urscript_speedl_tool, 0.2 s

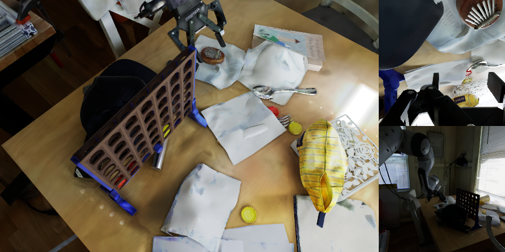R 59 460 441, 51 73 -46, 81 -24 53, 66. Camera 548, 1 89 45, 100 -1 0

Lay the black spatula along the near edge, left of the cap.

speedl(in_tool([-0.044, -0.094, -0.008, 0.57, 0.46, 0.66]), a=5)
rq_move(116)
